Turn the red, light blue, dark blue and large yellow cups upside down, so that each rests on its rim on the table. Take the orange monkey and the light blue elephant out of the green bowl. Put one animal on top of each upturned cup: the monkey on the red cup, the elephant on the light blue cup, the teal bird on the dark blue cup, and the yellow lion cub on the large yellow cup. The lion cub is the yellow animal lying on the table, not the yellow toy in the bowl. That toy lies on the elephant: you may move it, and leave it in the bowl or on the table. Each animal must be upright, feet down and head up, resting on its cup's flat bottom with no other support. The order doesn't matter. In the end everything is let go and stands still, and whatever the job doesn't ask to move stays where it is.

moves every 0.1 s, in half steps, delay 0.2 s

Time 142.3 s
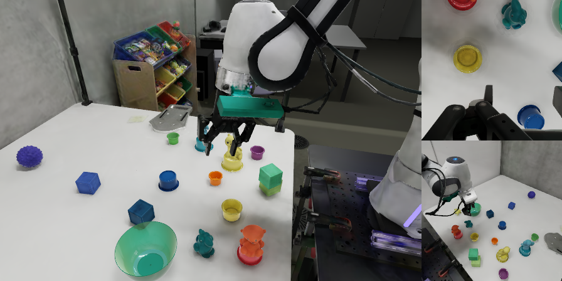C534 R504605381483598495405483473065e599466367

R480606434523474495500
R474622440526474493500
R465630450529474493500
R457644447533472494500
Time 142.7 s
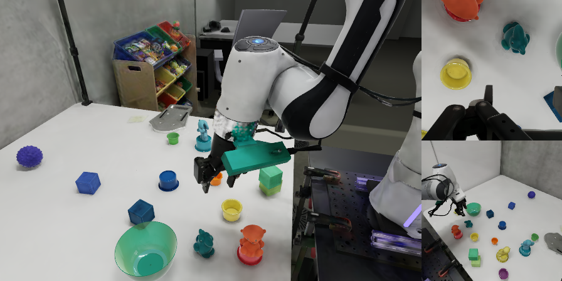C534 R502618365484598508411489456065e587470364

R459636464526478495500
R462620489519484496500
R467582511513490496500
R471546524510492499500
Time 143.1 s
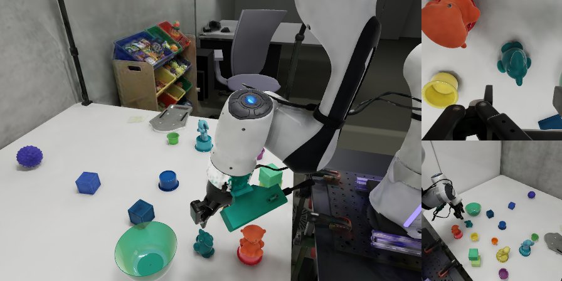C534 R500635355485597517415497447065e571479356

R476520525507492499500
R482506519506492500500
R489504515506492500500
R492504515506492500500
